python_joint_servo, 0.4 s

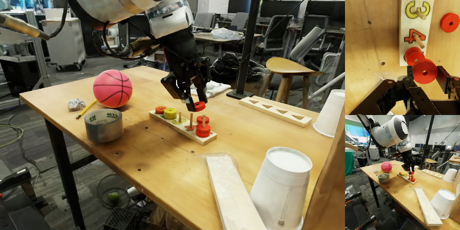R joints 6 6 -12 -136 -30 152 114, 550 -86 93, 19 -28 -94, 98 -5 22, 35. Camera 148 -384 305, 65 61 -44, 69 -72 2
arm.servo_j([0.106, 0.107, -0.213, -2.371, -0.525, 2.655, 1.990])
arm.gripper.move(0.035)

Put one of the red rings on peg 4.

arm.servo_j([0.012, 0.203, -0.130, -2.171, 0.014, 2.389, 1.505])
arm.gripper.move(0.000)
